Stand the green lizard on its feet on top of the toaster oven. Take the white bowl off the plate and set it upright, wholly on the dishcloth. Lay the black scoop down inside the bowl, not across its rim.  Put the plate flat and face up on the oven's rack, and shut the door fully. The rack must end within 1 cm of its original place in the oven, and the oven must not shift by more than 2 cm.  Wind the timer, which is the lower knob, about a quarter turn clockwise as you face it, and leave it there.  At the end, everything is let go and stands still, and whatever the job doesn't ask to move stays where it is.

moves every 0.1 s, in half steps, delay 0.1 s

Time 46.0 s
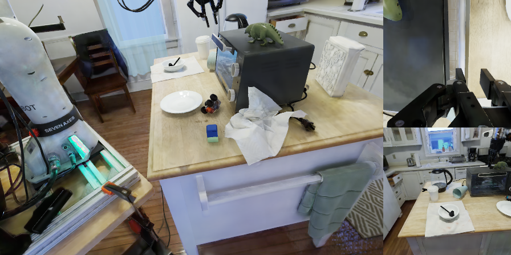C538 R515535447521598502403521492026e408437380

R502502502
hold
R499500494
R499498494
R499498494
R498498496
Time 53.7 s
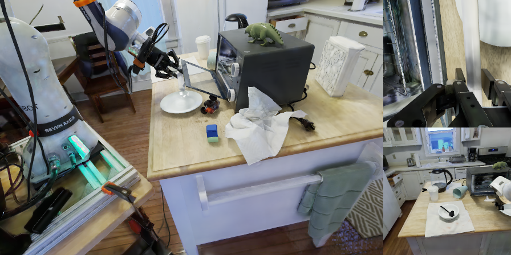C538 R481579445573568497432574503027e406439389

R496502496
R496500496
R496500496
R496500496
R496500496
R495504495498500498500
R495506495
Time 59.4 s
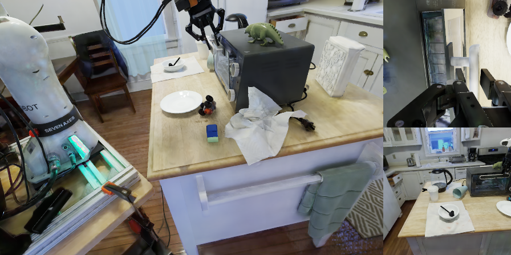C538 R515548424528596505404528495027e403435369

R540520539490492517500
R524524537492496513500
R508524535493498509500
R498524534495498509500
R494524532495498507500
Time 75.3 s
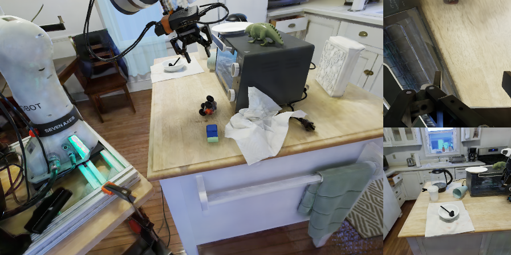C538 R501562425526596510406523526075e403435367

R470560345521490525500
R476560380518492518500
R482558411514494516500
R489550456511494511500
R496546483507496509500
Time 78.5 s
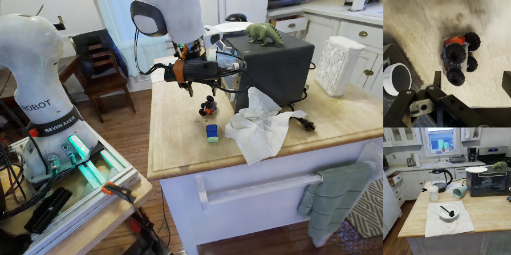C538 R501582399511596527403505523075e411439383

R514562485488500503500
R514560487490500503500
R511558489492500503500
R511558489494500503500
R509552489494500503500
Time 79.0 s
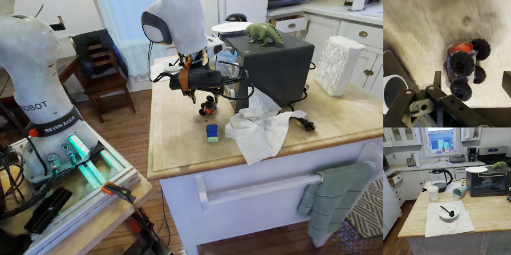C538 R503590400511596525403506523075e416444396

R507548489494500503500
R504538486494502503500
R502530486
R500524486
R498520486
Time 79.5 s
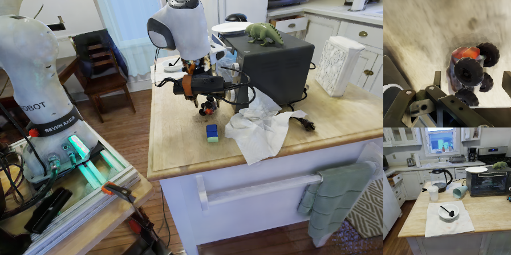C538 R504594400511597523403506522075e419448402

R498518486498502504460
R497516488498500502460
R499512492498500502460
R498506496498500500460
R496506498498500502460
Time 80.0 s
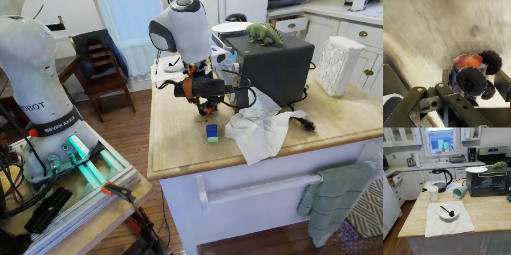C538 R505596399510597523403505523059e421449402

R494506499498500502460
R494506499498500502460
R494506497
R494506497
R494506497
R494506497
R494504497498516502490
R496504496498530502490
R496502496498550502490
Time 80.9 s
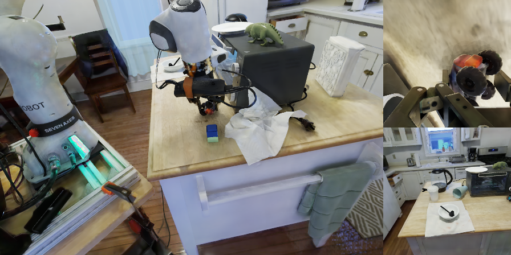C538 R505596399511597523403505525059e421449403

R499502494496562500490
R497502494494570499490
R495502491492572499490
R493502491492574501490e480504520
R491502489494576501490e479504522
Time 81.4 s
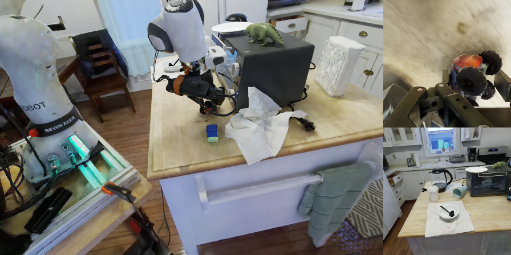C538 R506596399518597519419503559059e419449405

R491502487494576501490
R490502485494576499490
R490502485494576499490
R490502485494574499490
R488504484494566501490
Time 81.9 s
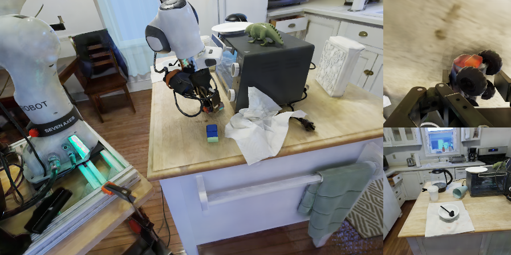C538 R507596400523597510453502588059e417451409

R488504482492560501490
R486504482492546501490
R486506482492538501490
R486504482492524501490
R486504482492514501490
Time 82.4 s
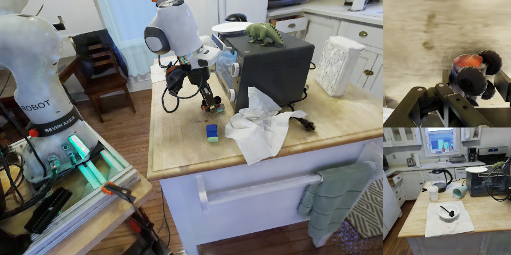C538 R508596400525597503482502598059e413454415

R484504484492508501490
R484504484494506501490
R484504484494506503490
R484504484494504503490
R484504484494504503490
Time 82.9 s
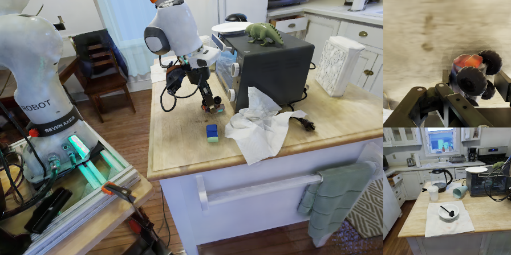C538 R508596400525597501485502599059e413454416

R484504484494504501490
R484502484494504501490
R484500484494504501490
R484498484494504501490
R484496484494504501490
R484496484494504501490
R484496484494504501490
R485496486494504501490
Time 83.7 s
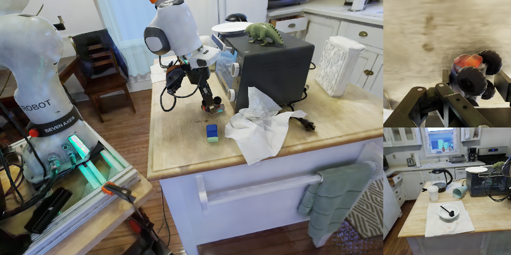C538 R508596399525597501486503599059e413454416

R485496486494502501490
R485496486496502502490
R487496490
R493496495
R496496500
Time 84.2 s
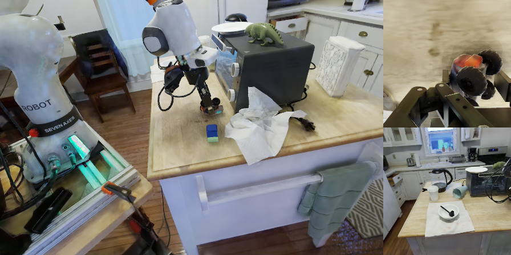C538 R506596397524597498487505599059e412454417

R500496504
R501496506
R501496506
R501496506
R502496504
R504496504
R504496504
R504496504
R502496504
R502498502
hold
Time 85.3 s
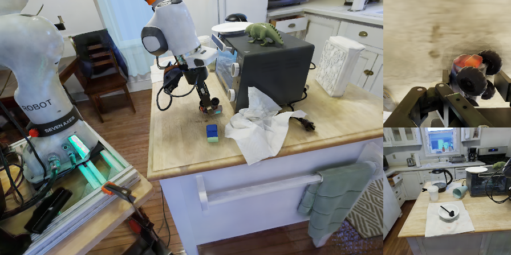C538 R506595398524597498487505599059e411454417

hold
hold
hold
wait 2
R502504498
R502504498500500500515
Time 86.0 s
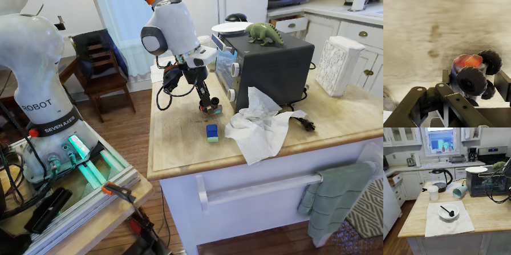C538 R506595398524597498487505599059e411454416

R502502498500500500515
R504500500500500500515
R504500500500500500509
hold
hold
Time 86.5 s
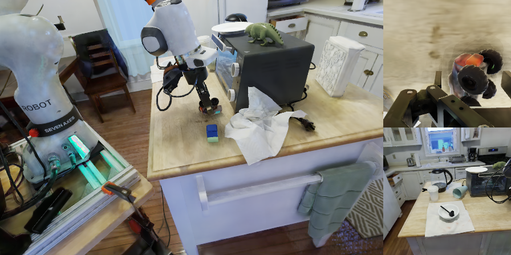C538 R506595398524597498487505599074e411454416

hold
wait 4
R494482499
R490462501
R482436502
R467420508
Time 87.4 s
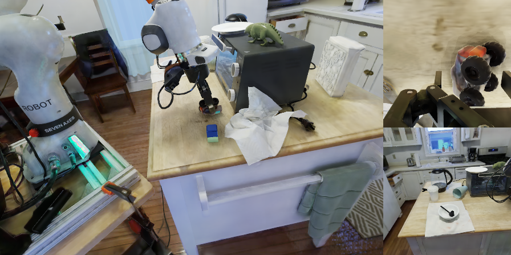C538 R508592397526597497486507599074e409453415

R457412525502488504460
R453412541499474506460
R457402561493446507460
R465390578487426509466
R479370594481402508475
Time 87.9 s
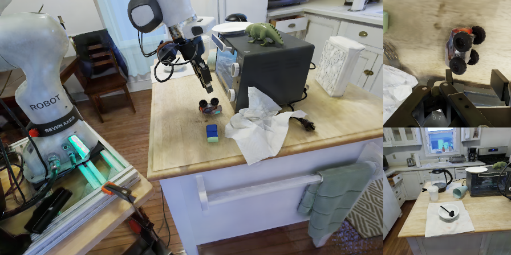C538 R505574401526597498469510595046e394446409

R490354604475386505485e412482460
R516340607471374503494e442484459
R534334609471370503500
R552346605471372503500
R565360600473376505500
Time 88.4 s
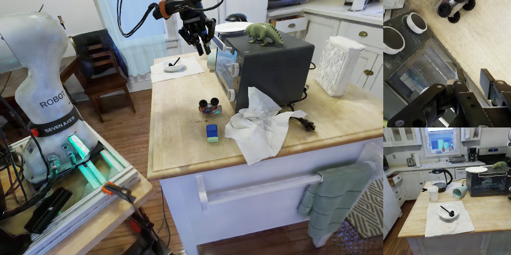C538 R507548420524597500414521546026e383442402

R559414583481402506500
R553460567489428509500
R535490542497458510500
R517498530501476508500
R505492523503488506500
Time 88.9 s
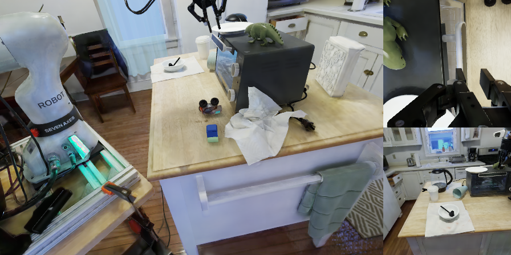C538 R517536430522597500403522495026e392439395

R500490520502492504500
R496492518
R494492515
R495494511
R497496508
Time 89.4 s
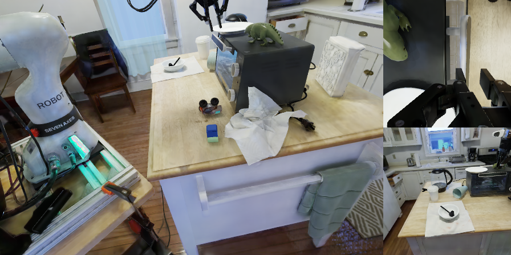C538 R517536433521598502403521490026e396438392

R498498504
hold
hold
hold
hold
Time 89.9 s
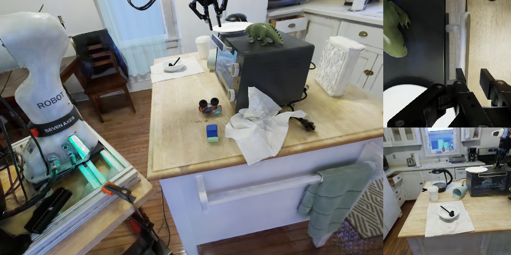C538 R517535433520598502403520490026e396438392

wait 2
R500502498e498500504
R502508498e506502503
R504514498498500502500e516502502
R508522499495500505500e528502499
R512524499495500507500e539502492
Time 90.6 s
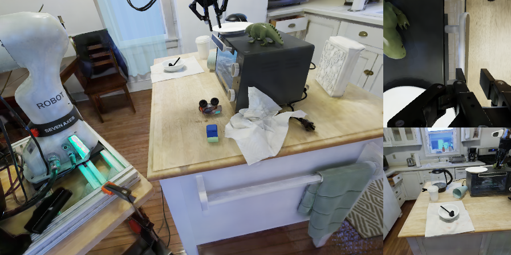C538 R517536433519598501402519490026e397438392

R518520502497500508500e548502485
R520510504499500508500e549500476
R521498507501500506500e548498465
R521484507e543496457
R521470507506500503500e536494452
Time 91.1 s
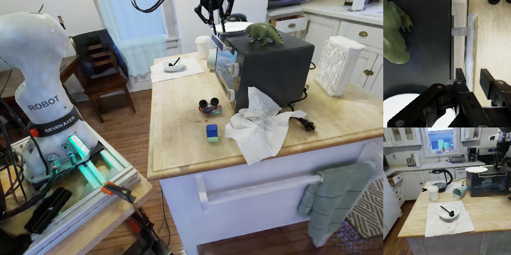C538 R521539434517599497402516490026e405439390

R519458506506500501500e526494451
R518450504506500499500e516492451
R514450500504500496500e509494457
R508456497502500496500e502494466
R502470496e499496476
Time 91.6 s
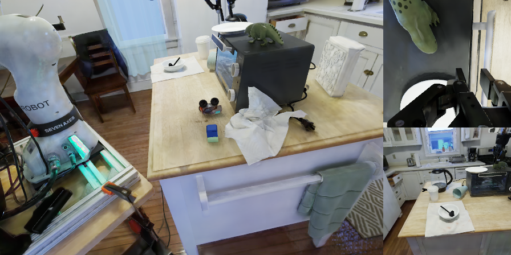C538 R528528435520598501402520491026e409438382

R495490495500500500500e500498486
R490510497e500500496
R486526496
R484534496495498505500
R484536498495498505500
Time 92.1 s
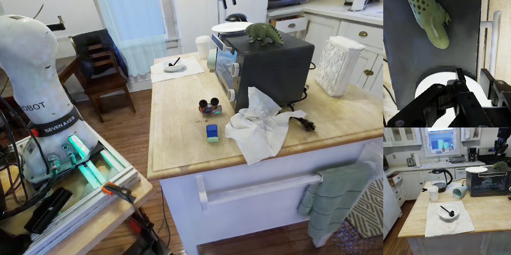C538 R530521435523597504403524492026e409437378

R484538496495498505500
R488534497495500505500
R493528495
R498516498
R502508500
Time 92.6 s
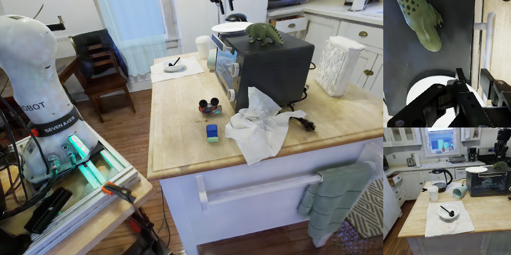C538 R527525434521598502403521491026e409437379

hold
R504498502
R504496502
R504496502
R504496504
R502496504
R502496504
R502498504
hold
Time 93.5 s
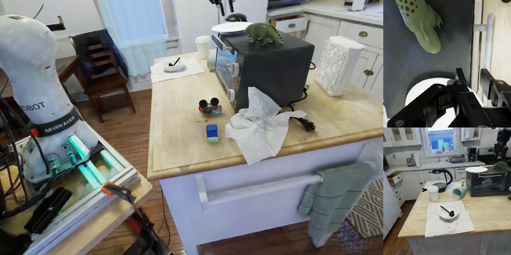C538 R528526434521598501403521491026e409437380

hold
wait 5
R484516498
R468530496
R452552494
R441566491
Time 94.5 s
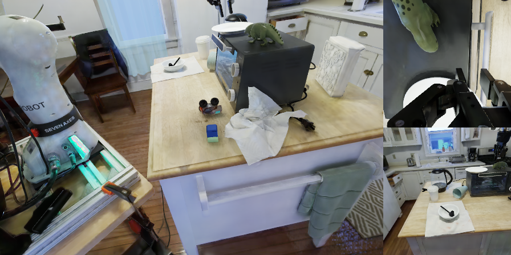C538 R526528435520598501402520492026e409437380

R445570492
R451570492
R468568494
R482568496
R492562499
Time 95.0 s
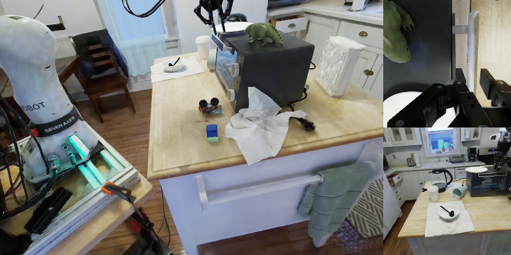C538 R520541434520598501402520492026e409437379

R502560500
R488548499501498494500
R474538495501498488500
R447528490502500480500
R421522489503504474500
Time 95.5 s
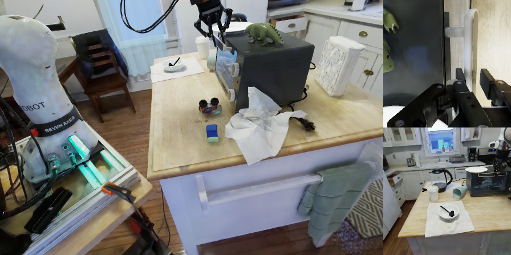C538 R520550434523597500403523493026e409438381

R390524491508504469500
R370528495510504467500
R362542494512504465500
R364550492512504467500
R374560489512506465500
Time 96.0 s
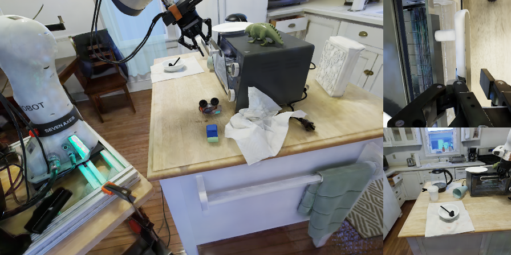C538 R506556432545589496411545496026e405435371

R385568489510506465500
R399578488506508462500
R409588489505508458500
R429592488503510458500
R447594492501508458500
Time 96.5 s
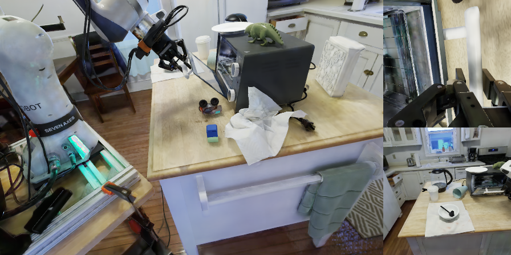C538 R487570430563577496423563503026e402435373

R462592498499506460500
R475586503498506462500
R487574507498504466500
R497562508498502470500
R505546511499500474500
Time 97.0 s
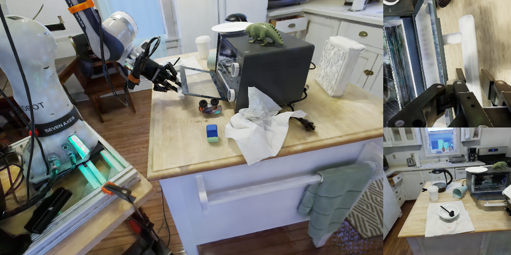C538 R479587428578562490438578507026e406440392

R511532511499498478500
R513516512500496484500
R513502512499496488500
R509492509501494492500
R505492507501494494500
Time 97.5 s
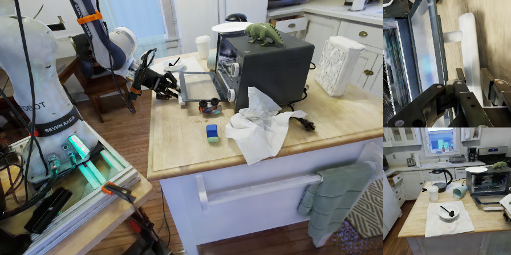C538 R479594429583555488446584507026e408446405

R503492506500494496500
R503492506500494496500
R503492506500496496500
R504492504
R504492504
R504492502
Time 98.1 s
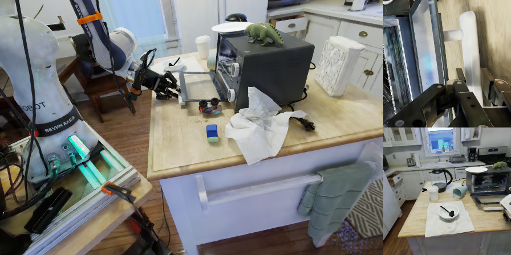C538 R480594429584554489447584506026e408446406

R504492502
R504494500
R504494500
R484490500
R464484498
R430478494
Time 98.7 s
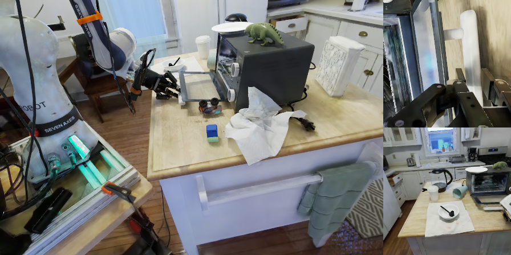C538 R479593429584553490447585505026e407446405

R399474488
R408458495
R427448502500504502500
R477424524498506502500
R517406544494508501500
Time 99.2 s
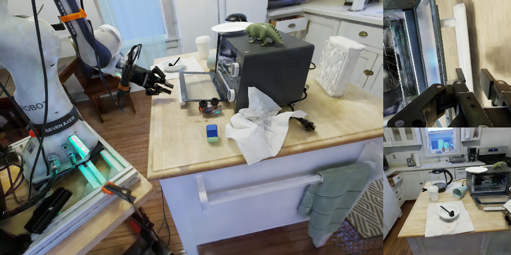C538 R469587434586551492450586507026e401442400

R549390566494508501500
R567384580494508501500
R579384586494510501500
R585386586492510503500
R586392591492510503500
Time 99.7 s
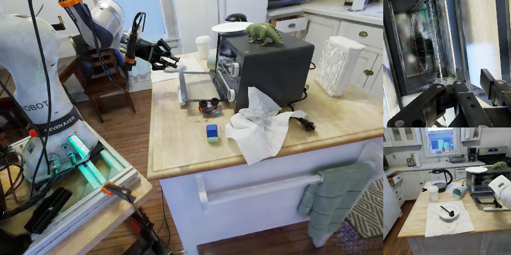C538 R480564449588546489455589509026e399438390

R586396593492510503500
R590404591492508503500
R596414592492508503500
R596452572491508505500
R595486551491506505500
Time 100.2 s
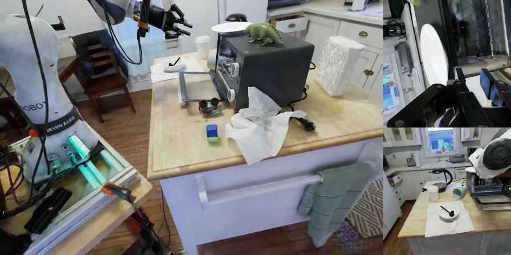C538 R497538467590542485459591511026e400438390

R565518530491504507500
R534536518493502509500
R511542513495500511500
R501538512495498511500
R497536510497498512500
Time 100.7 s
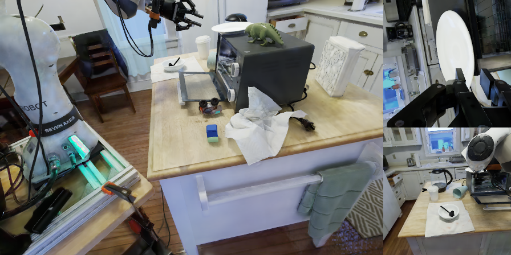C538 R507534471590539482462592510026e403440396

R497534508497498512500
R497530508497500512500
R499522506499500508500
R500512504
R500504502
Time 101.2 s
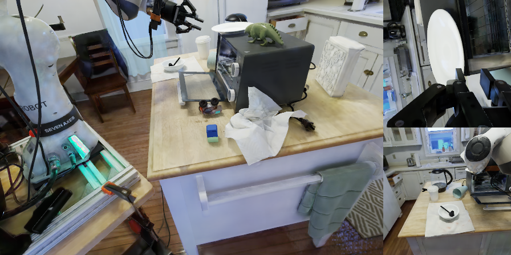C538 R507538472588544482457590509026e404441397

hold
hold
hold
hold
hold
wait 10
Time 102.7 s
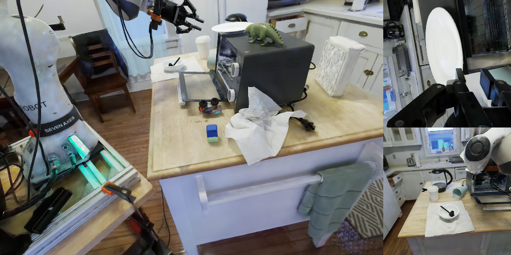C538 R507539472588544482457590509026e404441398

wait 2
R509512495
R521522492
R535530492
R549538494
R563534495
R572526500
R572516506
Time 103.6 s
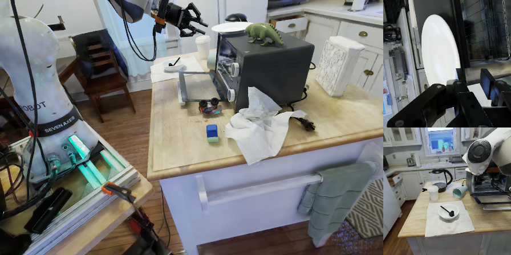C538 R512543468587546480455589509026e406442399

R565510510
R549506516
R532506518
R522506521
R518506520
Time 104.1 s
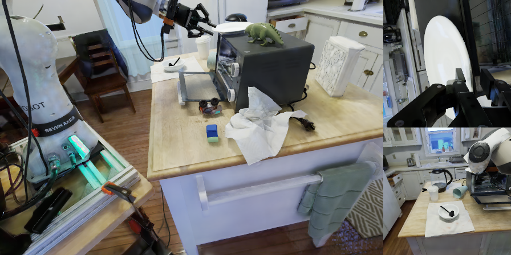C538 R519544467587546480455589510026e409443400

R518506518498496496474
R516504518500496496474
R514506516500498496477
R511504511500498498487
R505502507
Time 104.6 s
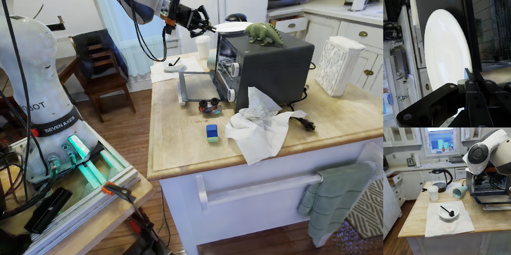C538 R521544468588544481456590508004e409444402

R500506502
R496506500
R496506500
R494506499
R494506499
R496506500
R488488501
R482470500500500498496
R457462491
R434452478
